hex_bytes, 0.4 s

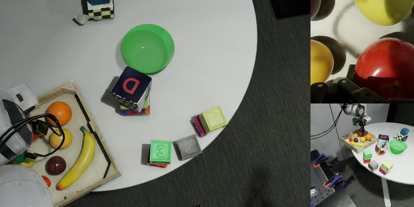R -364 1040 210, 1 100 -1, -98 1 19, 88. Camera 1070, 0 96 27, 100 0 0

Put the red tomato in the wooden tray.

8177E76E080080080000F
